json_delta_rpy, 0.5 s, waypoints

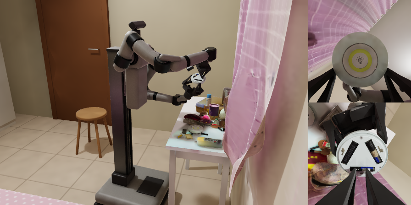R 441 98 338, -13 47 -87, -51 73 47, 17. L 402 88 301, 39 -17 91, -72 55 41, 87. Base. Camera 730 -1480 728, -34 88 -34, 93 36 0

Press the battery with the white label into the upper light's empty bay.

{"right": {"position": {"x": -1.8, "y": 4.9, "z": -5.2}, "rotation": {"roll": -0.1, "pitch": 0.2, "yaw": 0.3}, "grip": 0.20}, "left": {"position": {"x": 0.4, "y": -0.3, "z": 2.5}, "rotation": {"roll": 0.4, "pitch": -0.3, "yaw": 0.0}, "grip": 0.78}, "base": {"forward": -0.2, "left": 0.0, "turn_left": 0.1}}
